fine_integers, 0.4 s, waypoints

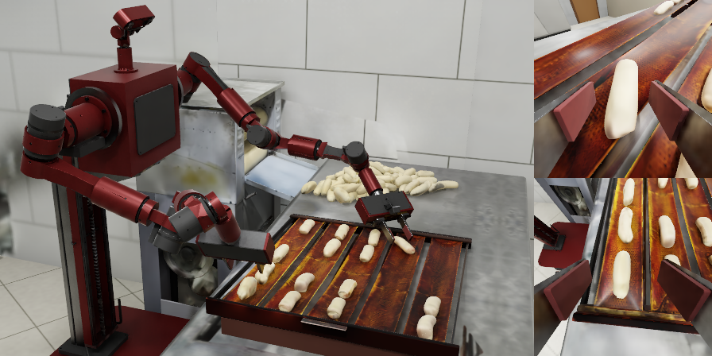R 529 -382 157, -4 63 -78, 100 7 1, 69. L 820 114 56, 58 -63 -53, -73 -68 1, 56. Camera 1028 -1617 860, -32 88 -34, 94 34 0
52857,-38221,15730,-17526,-18900,-6280,6909,81951,11435,5623,22432,-9737,12463,5567

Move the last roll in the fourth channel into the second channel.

52889,-38338,15434,-17596,-18823,-6245,6978,81950,11435,5623,22436,-9756,12468,2831
